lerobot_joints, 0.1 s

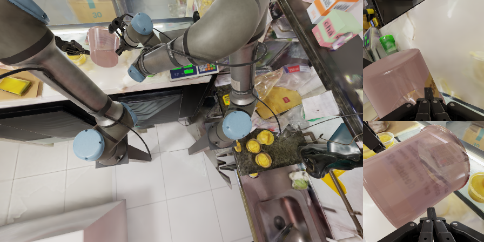R joints -37 -119 -106 -4 92 0, 540 211 124, 38 56 -74, 81 -58 -2, 0. L joints -46 -108 -108 -83 46 242, 540 383 124, 21 -73 -65, 21 69 -70, 0. Camera -116 4 751, 29 -12 -95, -15 -99 8
{"right_j1.pos": -36.9, "right_j2.pos": -119.3, "right_j3.pos": -105.8, "right_j4.pos": -4.0, "right_j5.pos": 92.5, "right_j6.pos": -0.5, "right_grip.pos": 0, "left_j1.pos": -46.4, "left_j2.pos": -107.6, "left_j3.pos": -107.8, "left_j4.pos": -82.8, "left_j5.pos": 46.3, "left_j6.pos": 241.8, "left_grip.pos": 0}

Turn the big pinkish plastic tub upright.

{"right_j1.pos": -34.1, "right_j2.pos": -120.2, "right_j3.pos": -110.8, "right_j4.pos": 8.1, "right_j5.pos": 84.3, "right_j6.pos": -3.9, "right_grip.pos": 0, "left_j1.pos": -45.3, "left_j2.pos": -106.1, "left_j3.pos": -113.1, "left_j4.pos": -77.3, "left_j5.pos": 40.6, "left_j6.pos": 249.3, "left_grip.pos": 0}
